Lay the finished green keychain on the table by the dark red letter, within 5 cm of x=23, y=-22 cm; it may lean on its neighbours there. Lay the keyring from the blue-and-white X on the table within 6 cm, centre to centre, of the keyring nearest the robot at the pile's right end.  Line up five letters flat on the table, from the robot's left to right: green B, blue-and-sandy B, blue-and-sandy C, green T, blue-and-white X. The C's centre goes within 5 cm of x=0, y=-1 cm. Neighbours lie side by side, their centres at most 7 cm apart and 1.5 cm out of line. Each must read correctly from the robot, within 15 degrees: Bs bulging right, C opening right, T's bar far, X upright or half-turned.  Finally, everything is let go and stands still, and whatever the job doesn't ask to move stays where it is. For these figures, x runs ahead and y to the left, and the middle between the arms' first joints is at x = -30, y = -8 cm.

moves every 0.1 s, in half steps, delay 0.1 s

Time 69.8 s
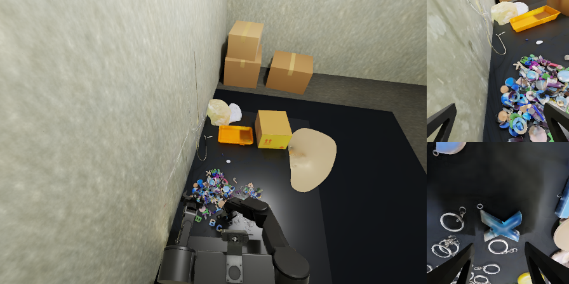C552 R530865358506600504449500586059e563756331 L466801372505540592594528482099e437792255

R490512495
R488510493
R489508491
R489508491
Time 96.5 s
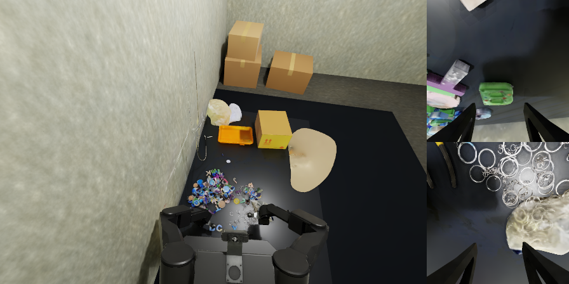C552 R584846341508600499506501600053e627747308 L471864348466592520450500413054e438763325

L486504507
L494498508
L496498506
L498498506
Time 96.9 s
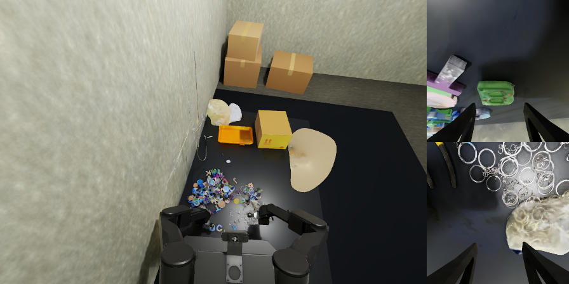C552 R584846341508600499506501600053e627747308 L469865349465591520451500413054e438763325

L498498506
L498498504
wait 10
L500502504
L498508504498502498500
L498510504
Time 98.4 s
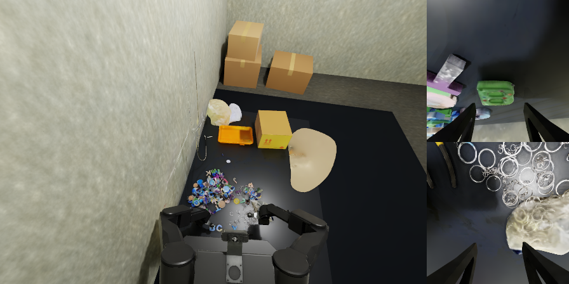C552 R584846341508600499506501600053e627747308 L469866349465592520450500413054e438763325

L496508504
L498506502
hold
hold
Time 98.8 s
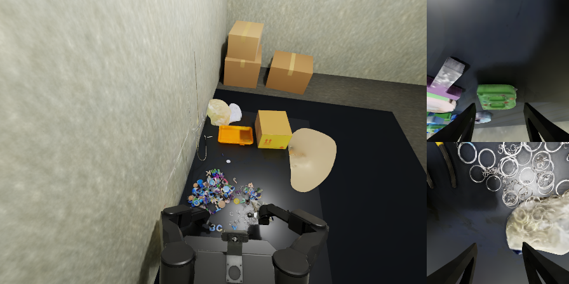C552 R584846341508600499506501600053e627747308 L469867350466592520450500413054e439763326

hold
L502506500
L502510500
L502512498
L500514496
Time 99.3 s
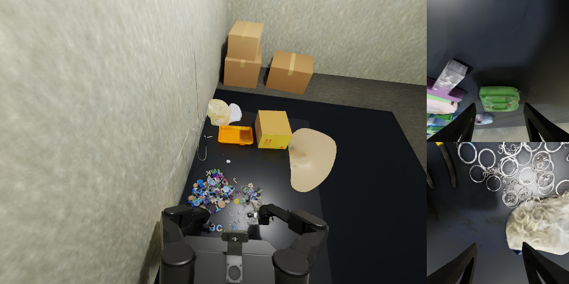C552 R584846341508600499506501600053e627747308 L469868350466592520450500414054e440763326

L496512494
L496510494
L496508492500498502477
L498506492500500502477
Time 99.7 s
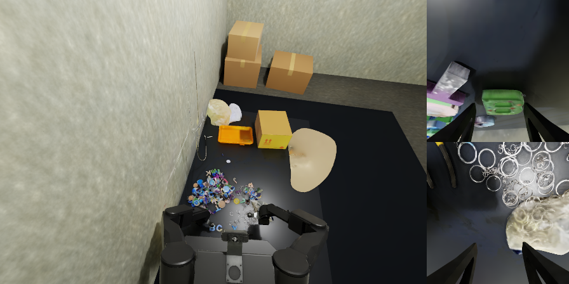C552 R584846341508600499506501600053e627747308 L469869351466592521450501413048e441764326

L501506490498500500489
L501506488498500500493
L499506490498500500493
L499506488498500500493
L495500490
L494496492
L494482502
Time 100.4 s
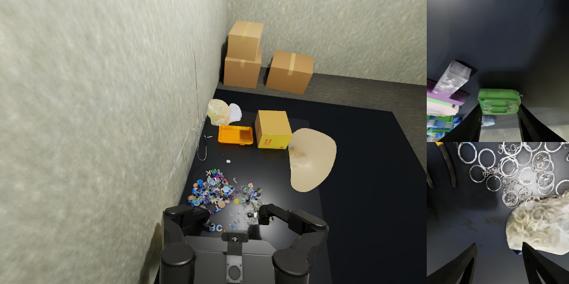C552 R584846341508600499506501600053e627747308 L469869351465591521450501413039e441764326

L497468512502498500490
L495470510
L490476507502498498490
L492480502500498498490
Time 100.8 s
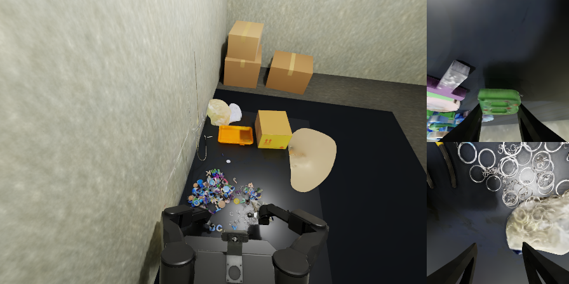C552 R584846341508600499506501600053e627747308 L470866350464591521449500414039e440763326

L492482502
L492484508
L489488511
L487490511
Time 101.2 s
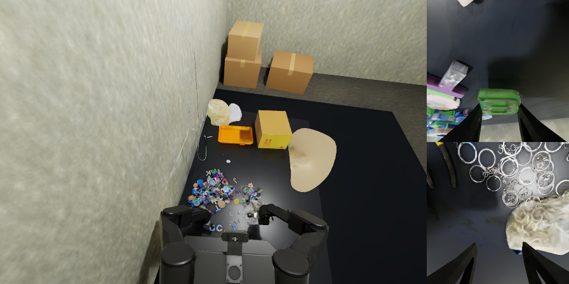C552 R584846341508600499506501600053e627747308 L470865349465591521448500414039e439763326

L487490511
L489490511
L497492510
L502494506
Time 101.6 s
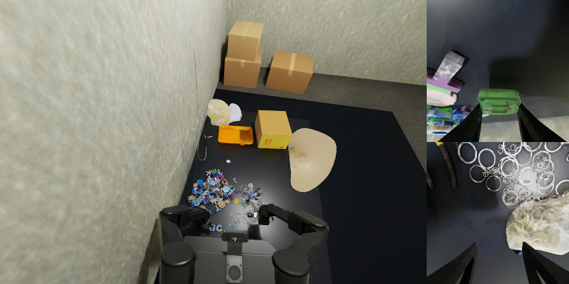C552 R584846341508600499506501600053e627747308 L468864349465591521450500414039e437762326

hold
hold
hold
hold
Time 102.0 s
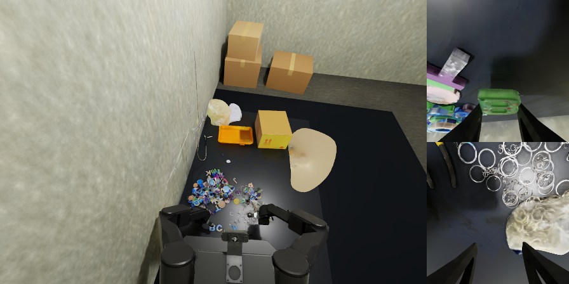C552 R584846341508600499506501600053e627747308 L469864350465591521450501414039e437762326

L502500500500496498490e502498502
L514500499500488494490e502498504
L524498501501478488490e504496506
L538498496503466484490e508496508
L542496496503460484490e511496509
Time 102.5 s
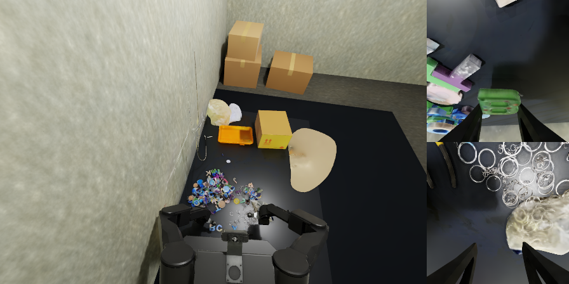C552 R584846341508600499506501600053e627747308 L472863349469594516463504407039e437761326

L545494490501454484490e513496509
L541492488499450486490e515494509
L539492488497450490490e517494511
L533492486496450494490e519496511
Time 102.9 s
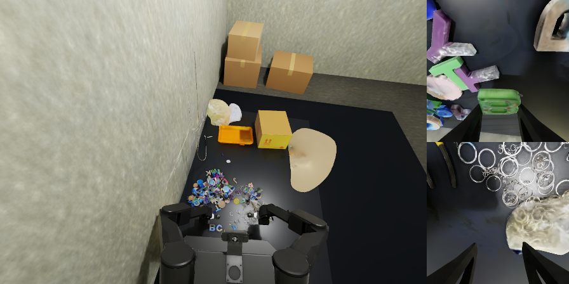C552 R584846341508600499506501600053e627747308 L478862348475597506501506400039e438760328

L533492482494454496490e519496509
L529494480492462498490e519498509
L525496483494474498490e516498507
L521498489496486500490e514500505
